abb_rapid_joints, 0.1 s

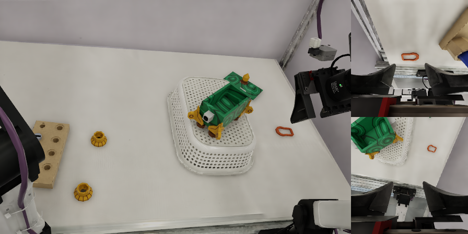R joints -5 62 80 -77 -9 -13, 206 -300 260, 51 10 -85, 20 -98 0, 90. L joints 41 86 52 -56 0 34, 147 457 48, 0 0 -100, 12 -99 0, 90. Camera -249 190 731, 66 -24 -71, -15 -97 19
T_ROB_R: MoveAbsJ [-4.7,61.6,79.9,-77.3,-8.6,-13.4], vmax, fine, tool0;
T_ROB_R: g_MoveTo 90.3;
T_ROB_L: MoveAbsJ [40.8,85.6,52.4,-56.1,0.0,33.8], vmax, fine, tool0;
T_ROB_L: g_MoveTo 90.4;

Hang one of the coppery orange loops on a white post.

T_ROB_R: MoveAbsJ [-5.3,61.4,79.9,-74.1,-9.6,-12.9], vmax, fine, tool0;
T_ROB_R: g_MoveTo 90.6;
T_ROB_L: g_MoveTo 90.5;
